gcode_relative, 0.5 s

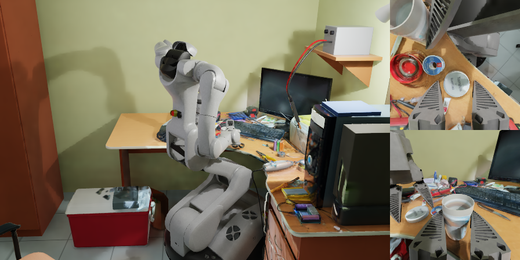R 151 121 51, 55 76 -35, 81 -59 0, 79. L 53 251 16, 1 -1 -100, -100 -7 -1, 101. Base. Camera -1286 -1387 848, 58 74 -34, 79 -62 0

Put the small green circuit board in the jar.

T1 G91 G1 X0.0 Y0.0 Z0.0 A0.0 B0.0 C0.0 S37.6
T2 G91 G1 X11.0 Y-15.8 Z45.0 A-2.2 B0.6 C0.0 S101.8
